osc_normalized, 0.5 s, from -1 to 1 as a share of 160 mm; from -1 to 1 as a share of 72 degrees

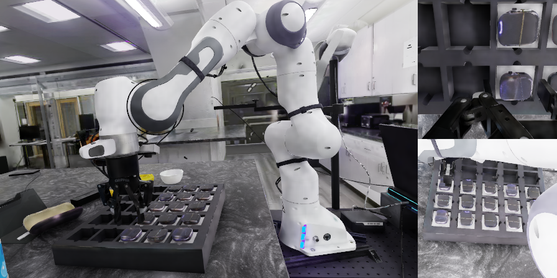R 474 209 91, 0 1 -100, -100 8 0, 56. Camera 197 733 349, 11 -99 -13, -99 -10 -8

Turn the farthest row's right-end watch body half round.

[-0.041, -0.431, 0.028, -0.001, 0.003, -0.003, -0.25]
